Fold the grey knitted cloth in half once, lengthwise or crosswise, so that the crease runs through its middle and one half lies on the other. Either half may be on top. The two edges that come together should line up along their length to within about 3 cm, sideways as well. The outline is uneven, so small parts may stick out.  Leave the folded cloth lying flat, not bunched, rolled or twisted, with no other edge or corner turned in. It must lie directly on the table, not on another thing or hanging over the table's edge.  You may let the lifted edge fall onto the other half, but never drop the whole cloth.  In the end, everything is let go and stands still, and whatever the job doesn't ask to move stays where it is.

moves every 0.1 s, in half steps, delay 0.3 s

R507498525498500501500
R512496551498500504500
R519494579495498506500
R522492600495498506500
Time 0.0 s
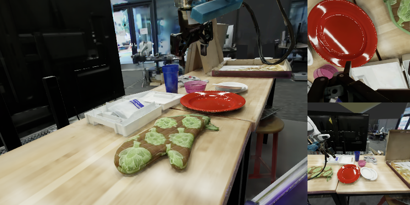C519 R531519397510595530415524453088e621436308

R523492604495496506500
R520492606495496506500
R517490606495496506500
R517488606495496506500
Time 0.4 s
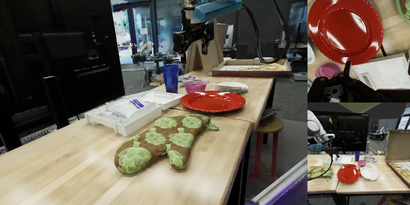C519 R534518406506596528414519453088e620434311

R516488609495496506500
R516488609495496506500
R515488607495496506500
R514490609495496506500
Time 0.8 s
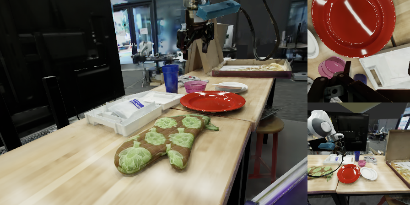C519 R537518420502597525413514452088e617432317

R511492608495496506500
R508494608493496508500
R506498609493496508500
R502502610493496511500
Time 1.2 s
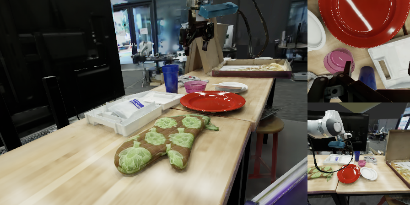C519 R540516433498597523413510452088e615431324

R501504608493496511500
R496506609491496512500
R495508611491496512500
R492508610491496512500
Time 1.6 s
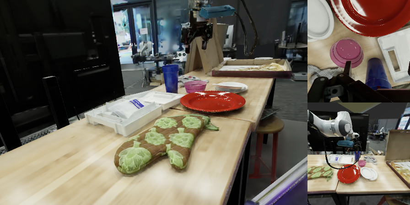C519 R543516449495598521413506451088e611430336

R490512611491496512500
R489516613491496512500
R489518610491496512500
R486522609491496512500
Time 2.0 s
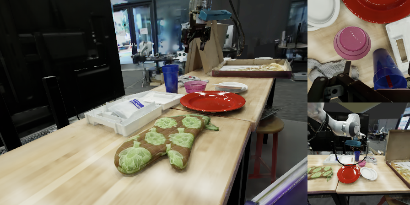C519 R544517463490598518414500450088e607430347

R486522609490496510500
R484524606490496510500
R483524605490496510500
R483526605489496511500
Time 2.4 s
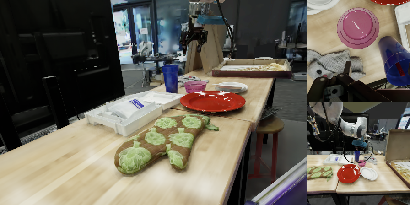C519 R544520478484598516414494449088e603433360

R481526603489496511500
R483526602487496510500
R484526596489496509500
R484522586491496507500
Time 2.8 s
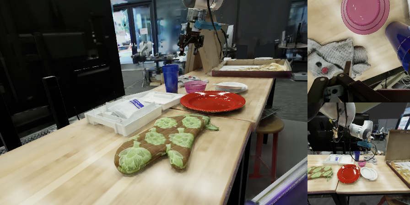C519 R542524490480597514415490449088e599438371

R484518574492496509500
R485512555493496508500
R487508545493496508500
R490504536492496506500
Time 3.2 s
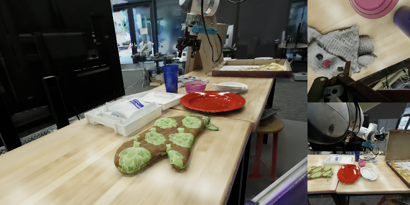C519 R541528504477597510415485449088e596447385

R491504530494496505500
R491504527494496505500
R491504525494496505500
R493504523494496505500
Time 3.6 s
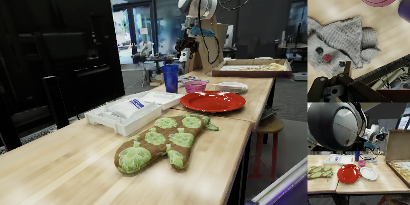C519 R540530511475596509416482449088e595452391

R493504523495496506500
R495504519495496506500
R494504512495496506500
R495502506494496505500
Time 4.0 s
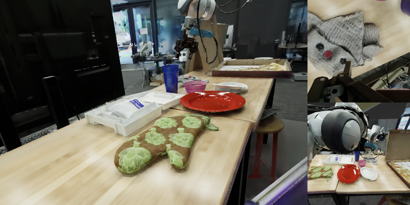C519 R539531514474596508416482449088e594456395

R494500502495496504500
R494498499495496504500
R496498498495496504500
hold
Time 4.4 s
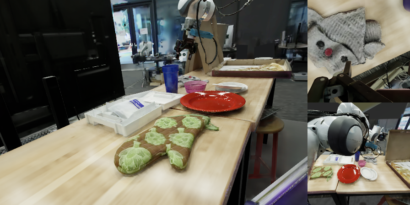C519 R539531516473596508416481449088e594458397

hold
hold
hold
hold
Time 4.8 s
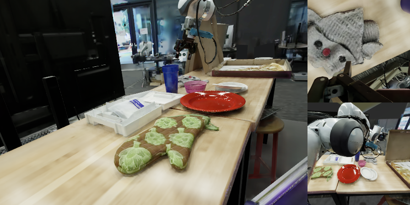C519 R539531516472596506417479448088e594459397

hold
hold
hold
hold
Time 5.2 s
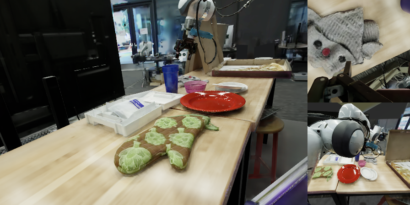C519 R538531516471596505418478448088e594460398

R493518501500500500492
R485538504500500500492
R475564507500500500494
R466584511
R468578515
R471574518
R475564517507502499500
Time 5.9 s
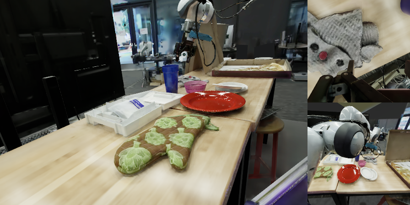C519 R537536515471596503418477448080e594461399

R481554518507502499500
R482546516507502499500
R487534513506502498500
R490528513506502498500
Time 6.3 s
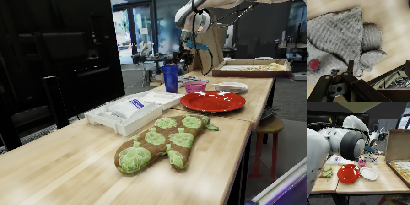C519 R533547516471596502418476448080e592465402

R490524513506502498500
R491522515507502499500
R492522516507502499500
R493522513507502499500
